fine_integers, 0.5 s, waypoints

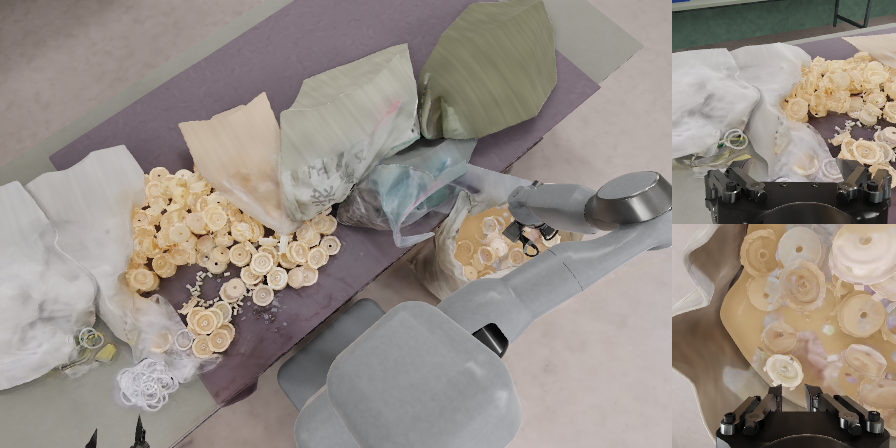R -9 -713 -26, -33 -42 -85, 94 -3 -35, 22. L 303 449 243, 78 -30 -56, -37 -93 -2, 88. Camera 121 6 1201, 23 -19 -95, -64 -77 0
-897,-71268,-2587,20433,21533,-8516,2220,30348,44850,24336,25901,-5110,13890,8780

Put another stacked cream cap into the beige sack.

28,-69214,-159,21225,21728,-8120,2287,30348,44850,24336,25901,-5110,13890,8780
